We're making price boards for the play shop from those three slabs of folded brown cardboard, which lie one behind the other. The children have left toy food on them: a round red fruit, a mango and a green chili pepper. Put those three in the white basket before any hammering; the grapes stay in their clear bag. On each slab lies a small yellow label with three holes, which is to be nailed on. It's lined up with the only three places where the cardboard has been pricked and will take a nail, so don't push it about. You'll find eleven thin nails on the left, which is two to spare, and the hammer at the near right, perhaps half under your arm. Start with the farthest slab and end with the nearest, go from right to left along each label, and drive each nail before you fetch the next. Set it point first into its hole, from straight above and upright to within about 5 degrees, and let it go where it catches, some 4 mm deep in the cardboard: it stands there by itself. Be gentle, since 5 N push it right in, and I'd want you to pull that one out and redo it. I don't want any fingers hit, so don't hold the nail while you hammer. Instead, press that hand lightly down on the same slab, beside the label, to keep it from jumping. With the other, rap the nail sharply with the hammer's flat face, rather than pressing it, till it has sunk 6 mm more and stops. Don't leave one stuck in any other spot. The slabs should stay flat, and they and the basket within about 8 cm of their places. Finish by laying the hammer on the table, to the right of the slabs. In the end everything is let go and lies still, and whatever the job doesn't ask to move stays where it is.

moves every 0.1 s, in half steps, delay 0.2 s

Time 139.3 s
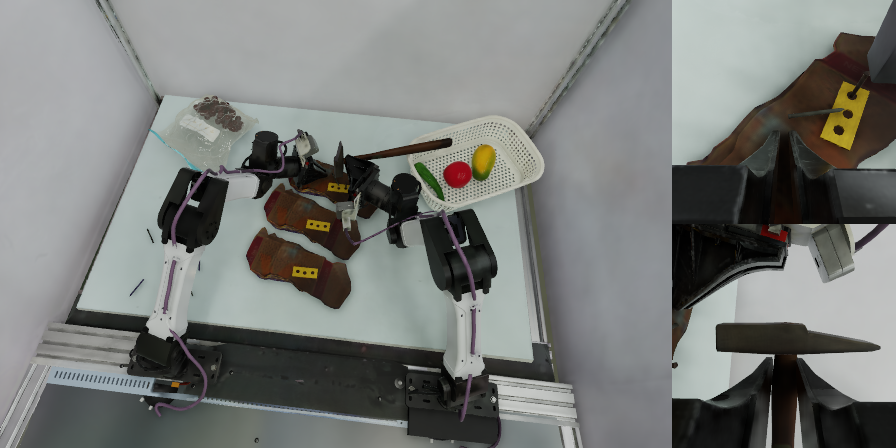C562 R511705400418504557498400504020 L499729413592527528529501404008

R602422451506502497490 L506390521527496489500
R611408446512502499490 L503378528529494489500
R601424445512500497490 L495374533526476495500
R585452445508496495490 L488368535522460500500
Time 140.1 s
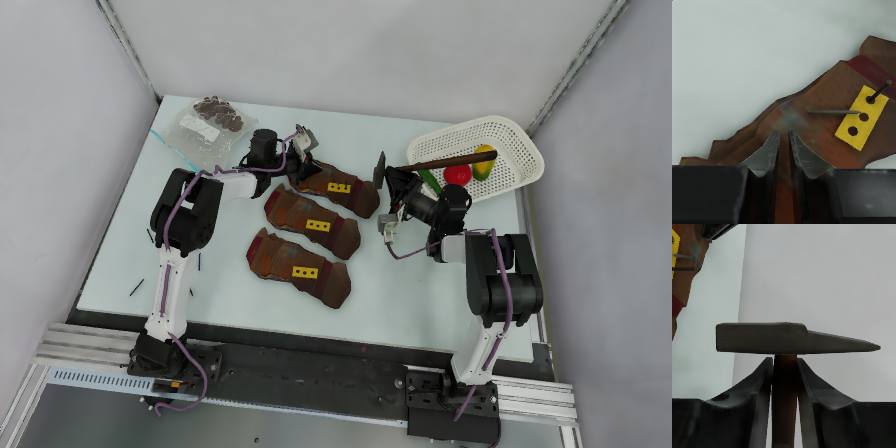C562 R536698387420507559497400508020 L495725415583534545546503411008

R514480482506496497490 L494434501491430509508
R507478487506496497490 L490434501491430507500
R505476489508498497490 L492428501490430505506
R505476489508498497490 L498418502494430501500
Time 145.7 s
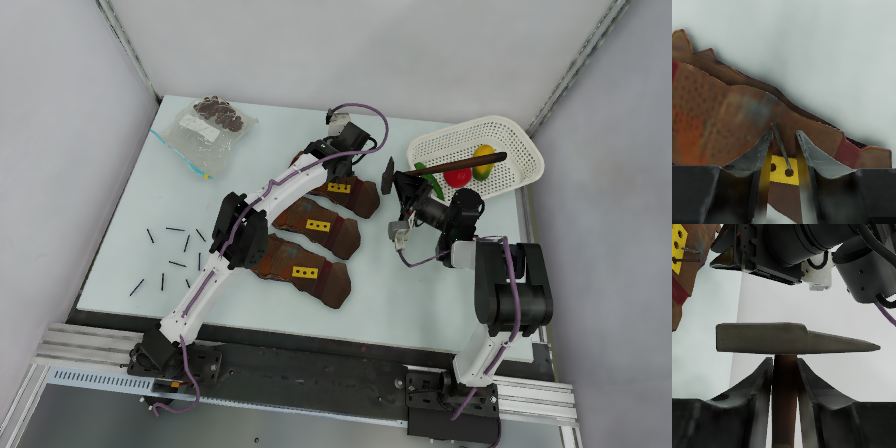C562 R540696383419507558496400506020 L506723413500572569600499501019

L498524504
L500522504498500502500
L498524504
L498528504
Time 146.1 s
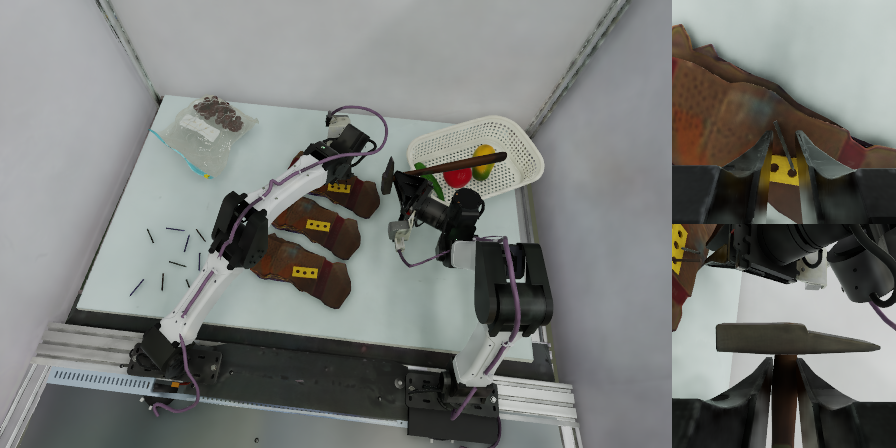C562 R540696383419507558496400506020 L506725413500573569600500501019

L498536500
L496540500494500505500
L496542500494500505500
L496544500494500505500
L496550498495500507500
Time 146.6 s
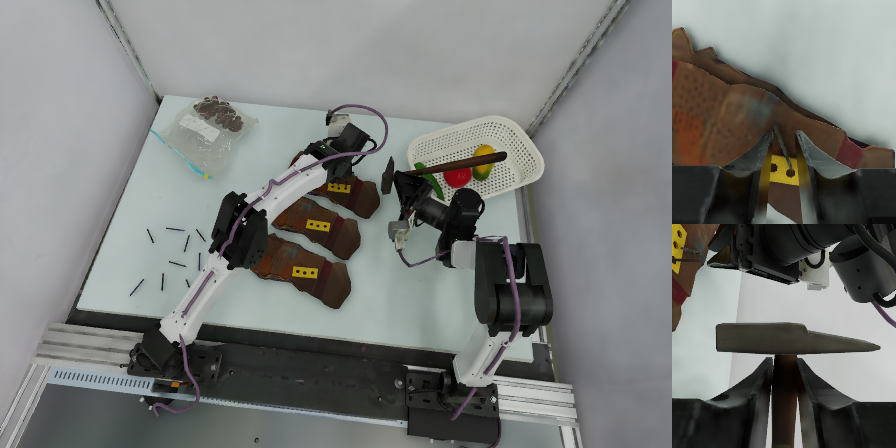C562 R540696383419507558496400506020 L506724413500572569600499501019

L494556499493500507500
L494558499493500507500
L494560497493500507500
L494562497493500507500
L494566497491500507500
L494568497491500509500
L494572497491500509500
L491574495491500509500
L491578493489500509500
L491576495489500509500
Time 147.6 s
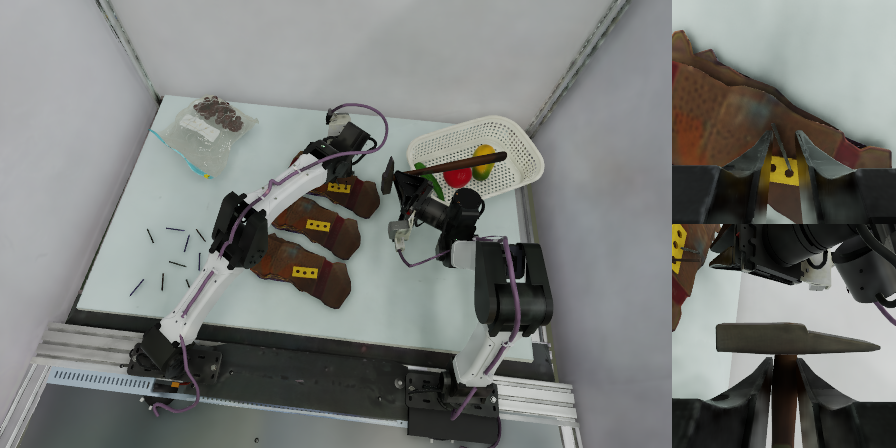C562 R540696383419507558496400506020 L506723413500572569600499501019

L491576495491500509500
L491576495491500509500
L491572495491500509500
L491572495491500509500
L491568495491500509500
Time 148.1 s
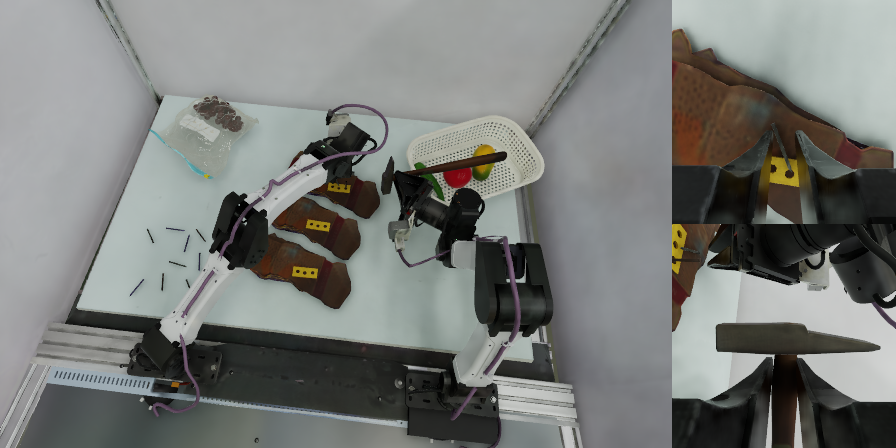C562 R540696383419507558496400506020 L506724413500572569600499501019

L493552495493500507500
L496526498
L500500500500500500500
hold
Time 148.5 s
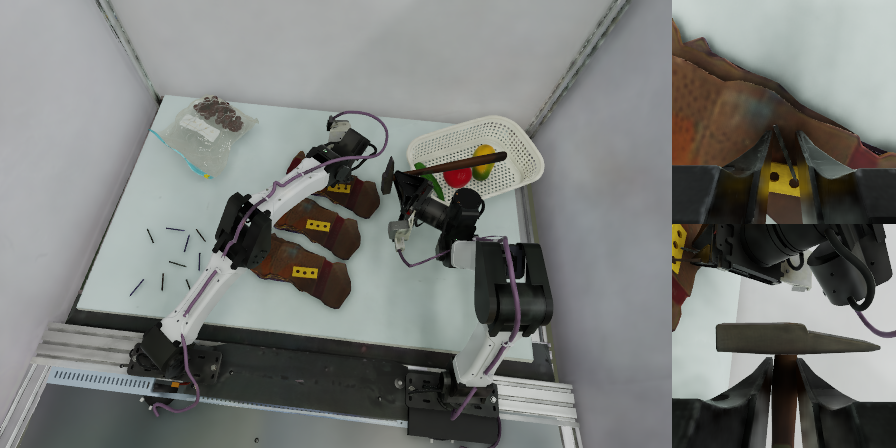C562 R540696383419507558496400506020 L506730413498574567600502501019

L500498500
L500498498
L500496498
L498494496
L498492496
L497492494
L497490494
L497488494
L497486492
L497484492
L497482490
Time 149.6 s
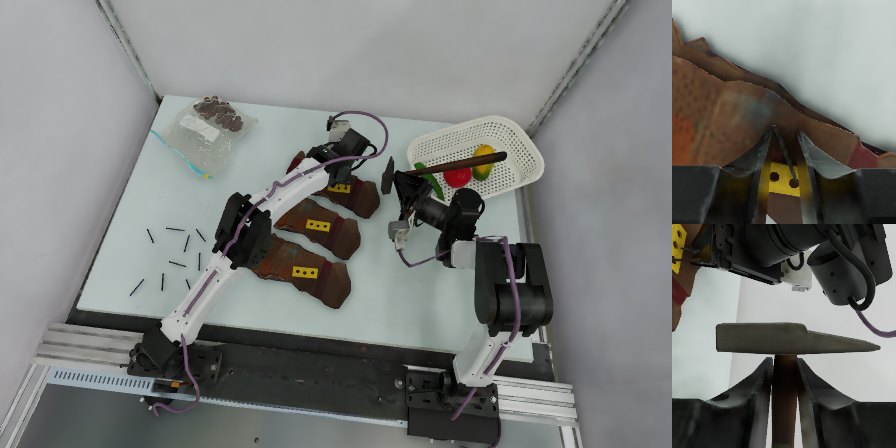C562 R540696384419507558496400506020 L506730413498574567600502501019

L497482490
L495482490500500500481
L497482490500500500481
L493482491498500502488
L487482491
L487482491
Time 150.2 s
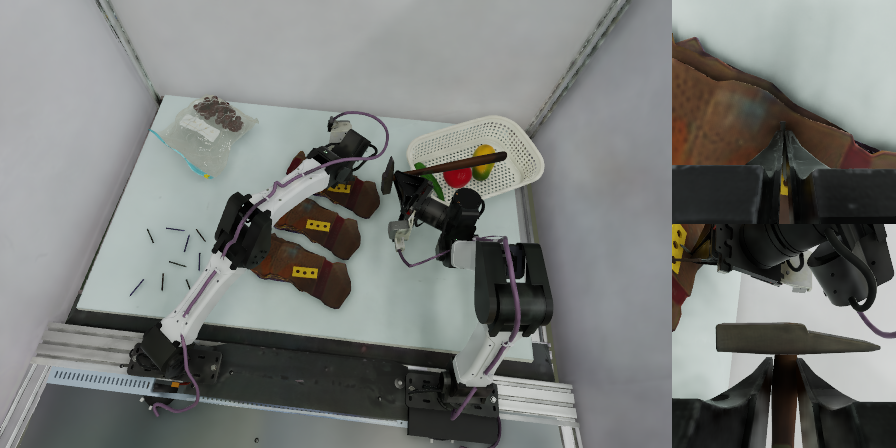C562 R540696384419507558496400506020 L507730412500574568600500500002

L487482491
L487482491
L487484491
L491484495
L498484500
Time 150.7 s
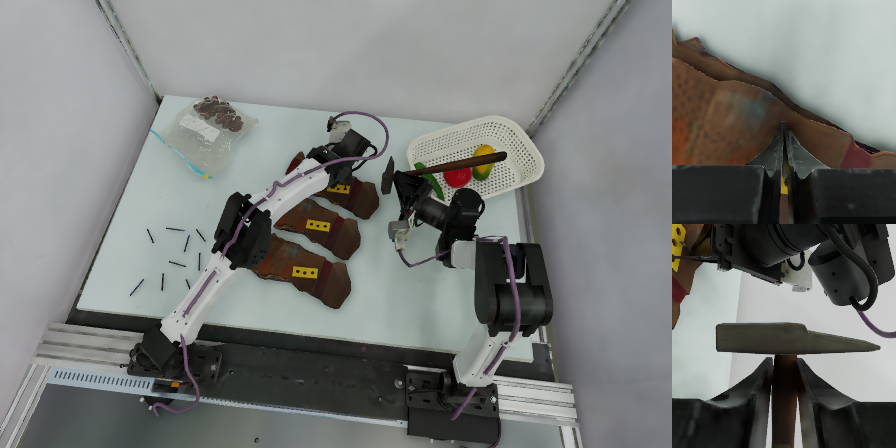C562 R540696384419507558496400506020 L506730412499574567600501500002

L502488504
L509488505506500495499
L513488507506500495499
L513488507506500495499
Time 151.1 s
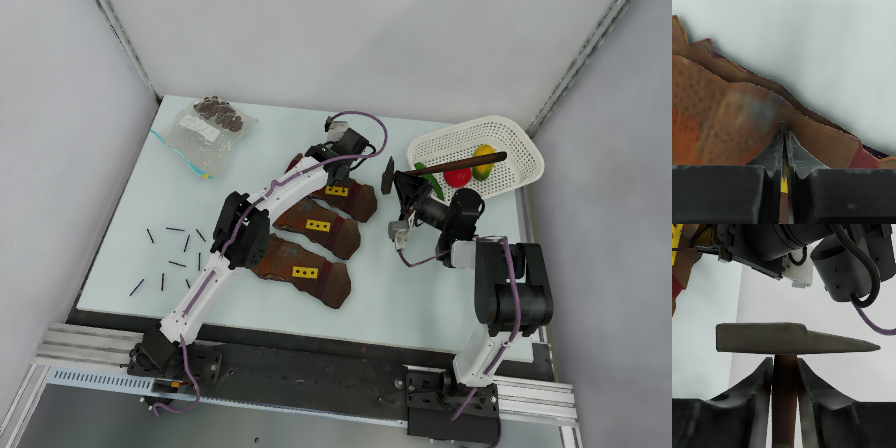C562 R540696384419507558496400506020 L504729411496576565600504501002

L511490509506500495499
L509492509506500495499
L509492509506500495499
L509492509506500495499
L507492507
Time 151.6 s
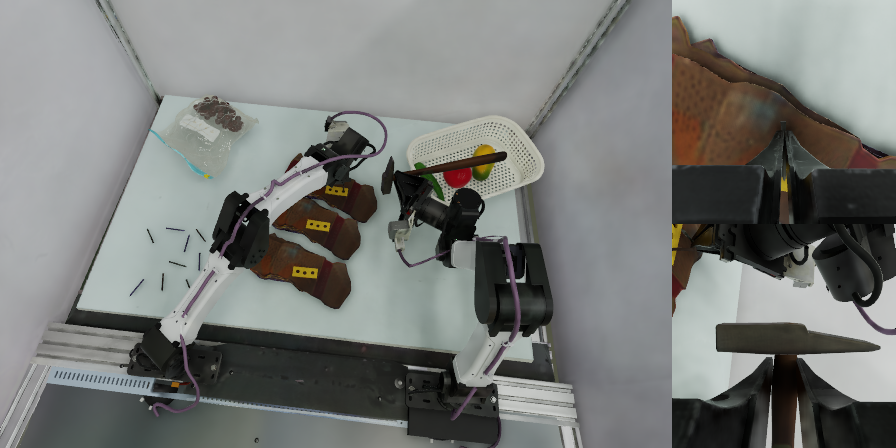C562 R540696384419507558496400506020 L504729411496576565600504501002

L505494506
L502496504
hold
hold
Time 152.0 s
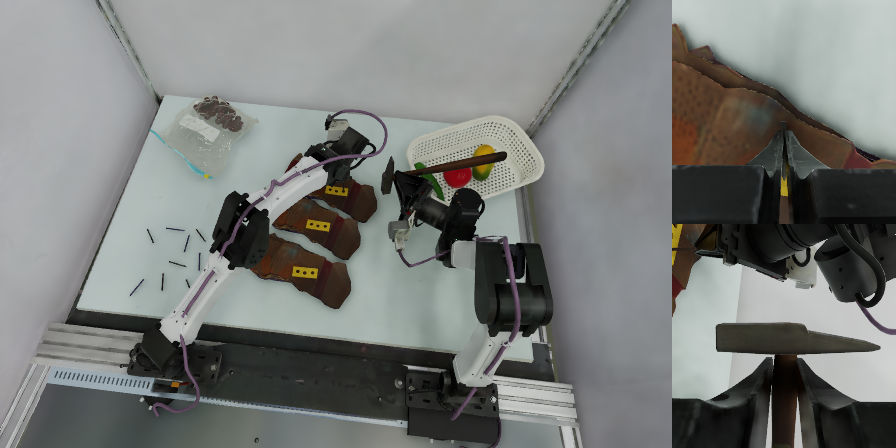C562 R540696384419507558496400506020 L505728412498574567600502501002

hold
hold
hold
hold
hold
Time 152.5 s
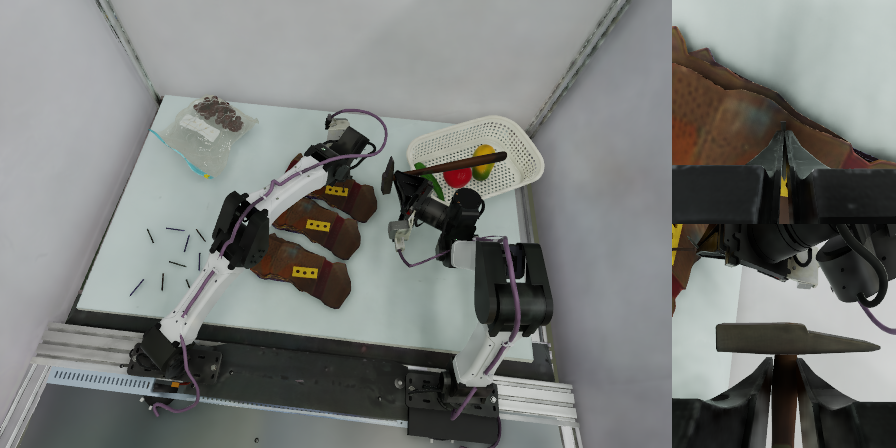C562 R540696384419507558496400506020 L505728412498574567600502501002

hold
L500490500500500498499
L500478500502500498499
L502458502506500495499
L504442502507500493499
L511424511515504486499
L518416518520510484499
L501412510524524483499
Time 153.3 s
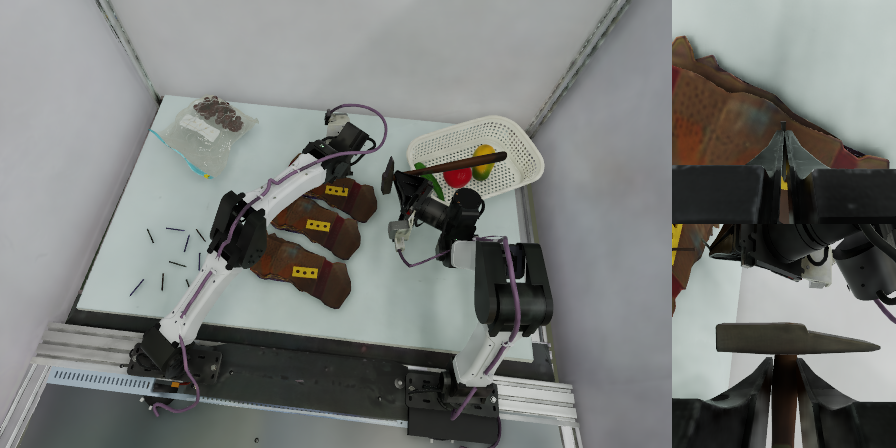C562 R540696384419507558496400506020 L505721413500572570600499501002

L486408501528538483499
L452426481529550489499
L434428481533558491499
L417456472530558495499
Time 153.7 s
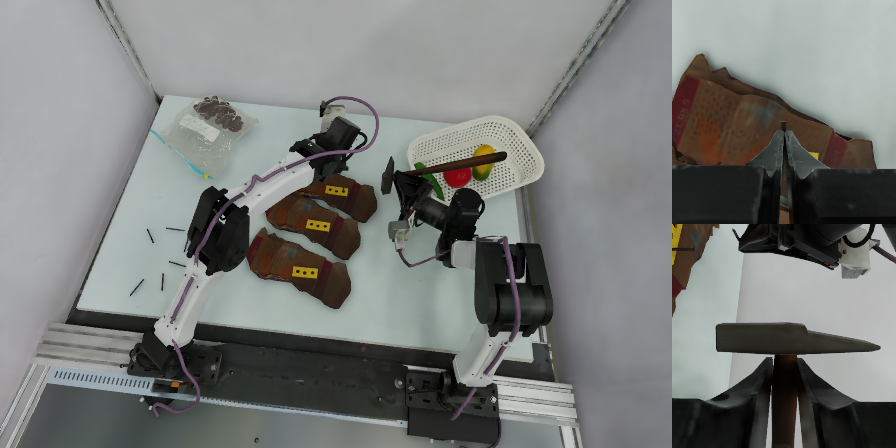C562 R540696384419507558496400506020 L502711410509566574600496492002

L412484465524558502499
L411514455519558506499
L410532449513558511499
L410538445511558511499
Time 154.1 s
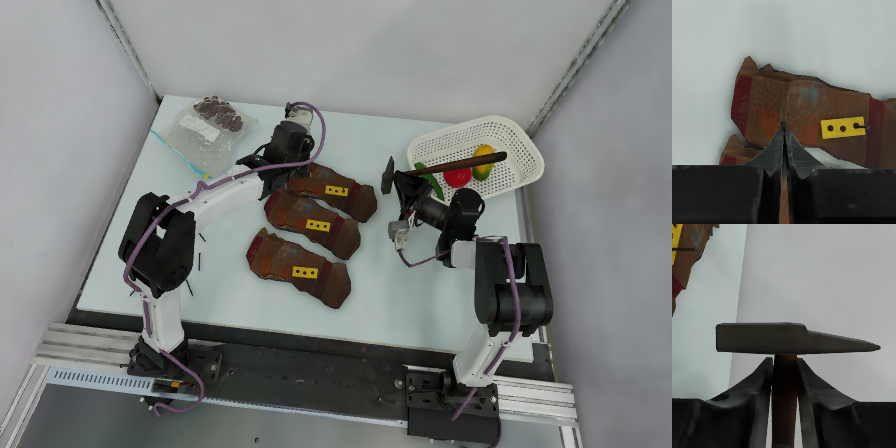C562 R540696384419507558496400506020 L480704402527558577595498468002

L410540445511558511499
L406546445507552511499
L402552446503546512499
L409560453499536508499
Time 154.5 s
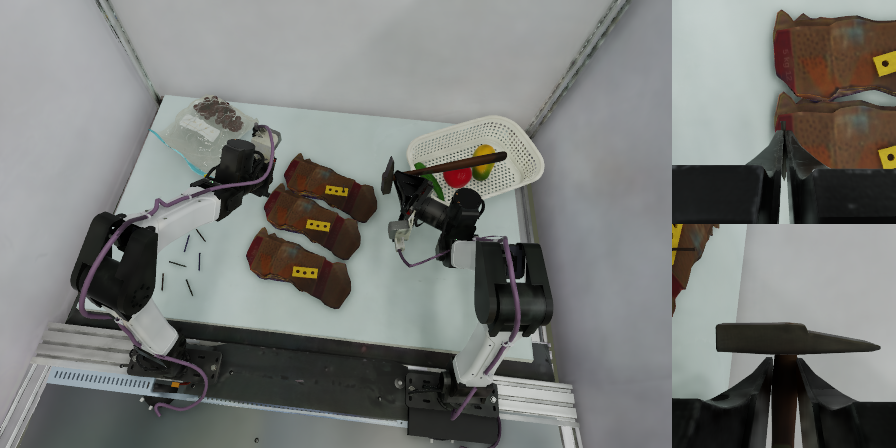C562 R540696384419507558496400506020 L462709393535559573588505454002

L415566456494528505499
L436572462490520501499
L452574467486514499499
L475570472484512498499
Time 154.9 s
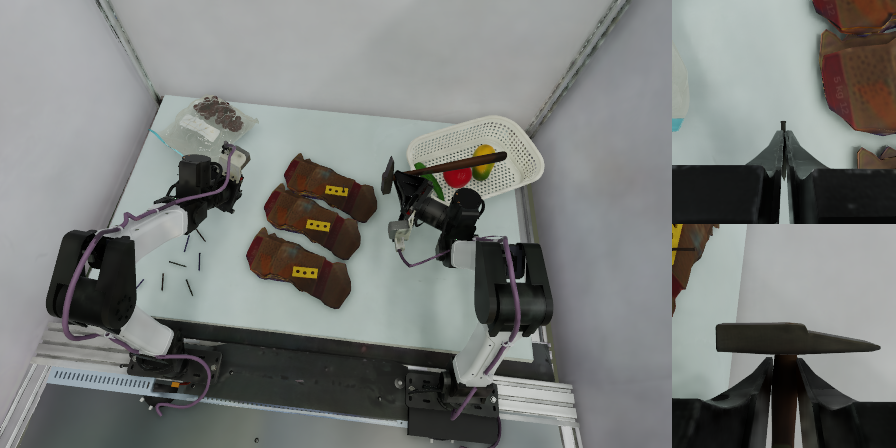C562 R540696384419507558496400506020 L442717387537562569584510446002

L491570475481510496499
L503574474479510494499
L509584469475508493499
L511576473477508492499
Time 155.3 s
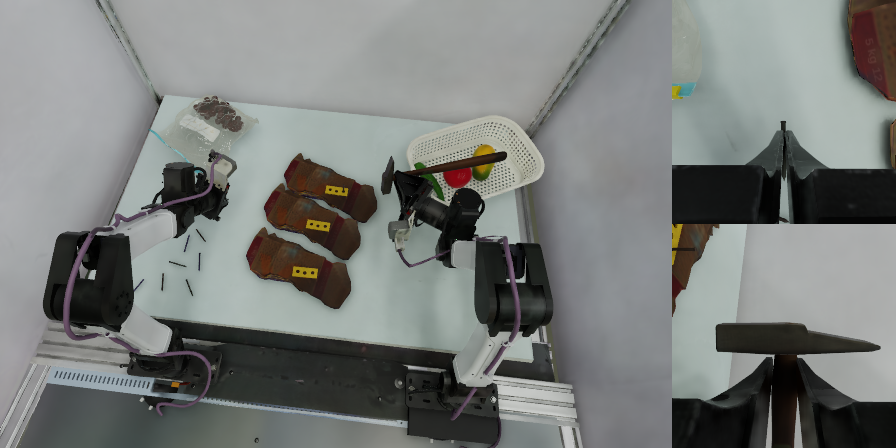C562 R540696384419507558496400506020 L435722384536566566583509446002

L512562477481508492499
L514552480483508492499
L514550480485508493499
L516552480483508494499
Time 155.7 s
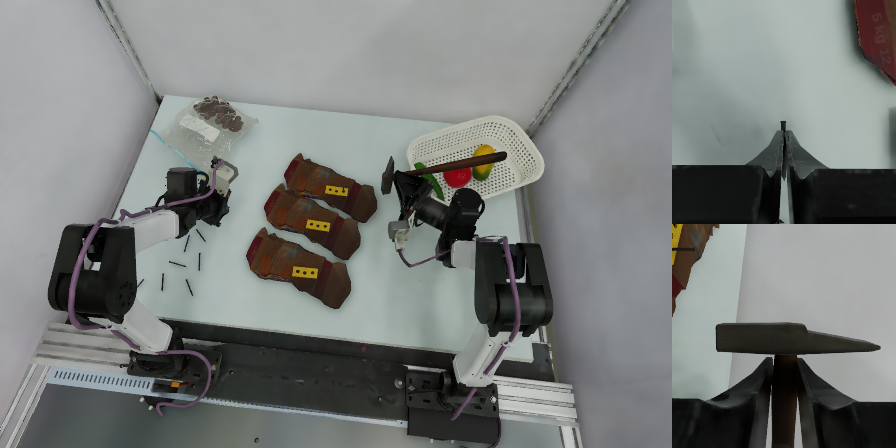C562 R540696384419507558496400506020 L434728382536569562583506445002

L516554478483508494499
L516550480485508493499
L514544480485506493499
L514540482487506493499
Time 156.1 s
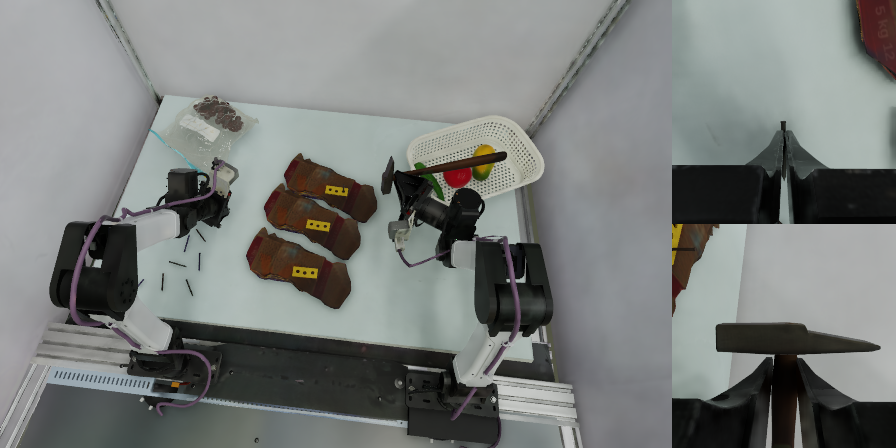C562 R540696384419507558496400506020 L434729382536571561583505445002

L514540482487506493499
L514540482487506493519
L514538482487506493519
L512534483489506493517
L511520489493506493500
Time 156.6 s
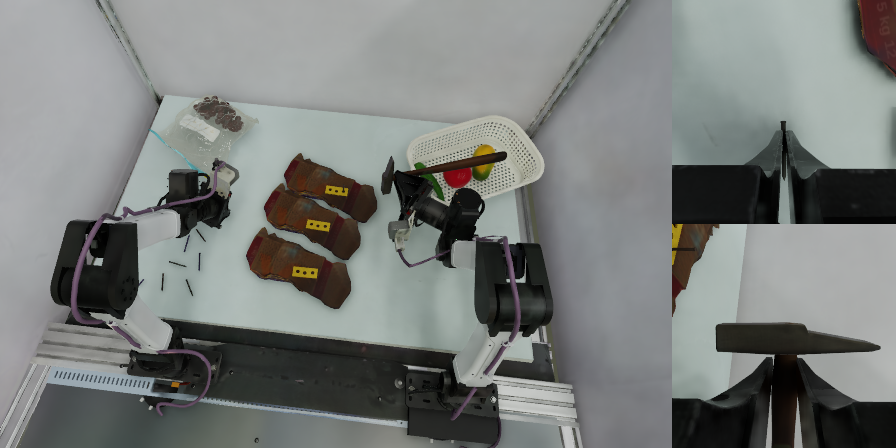C562 R540696384419507558496400506020 L434731381536572560583504445011

L508506495497504494500
L506500499
hold
hold
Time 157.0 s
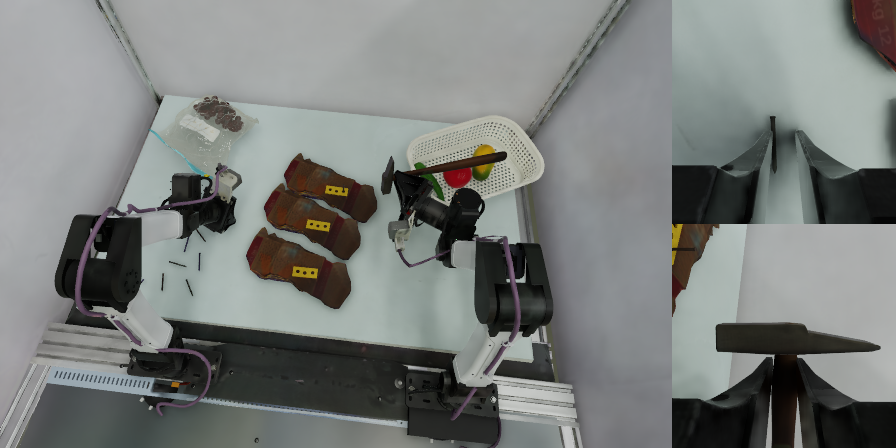C562 R540696384419507558496400506020 L436734379540573556582499442020

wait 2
R492492501 L488504485487498509500
R484486502 L481508470474496517500
R464484504 L471506449447492532500
R450482507 L463504429424490546500
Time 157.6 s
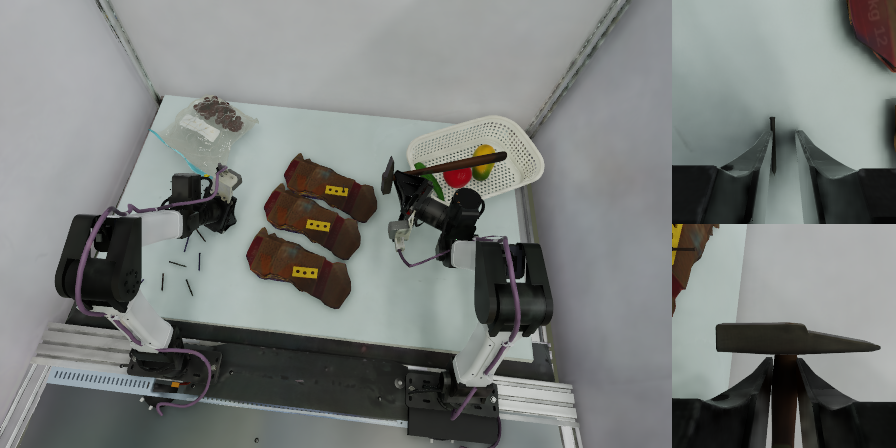C562 R540696384419507558496400506020 L436734379540573555581499442020

R438488506 L459490418408492560500
R441496508 L460482400394496565500
R459504508 L465476413400498565500
R471512511 L469468433408498560500
